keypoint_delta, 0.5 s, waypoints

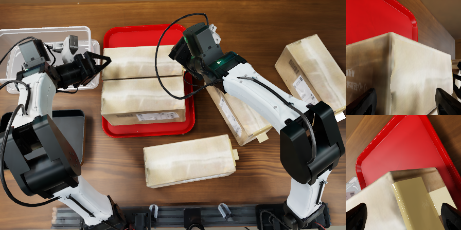R 14 772 429, -36 75 56, 72 60 -34, 72. L -223 764 401, 67 52 54, 60 -80 3, 56. Camera 920, -2 95 30, 100 2 0

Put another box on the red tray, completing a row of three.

R531448440535479530494466545 L546439518517502464520492488
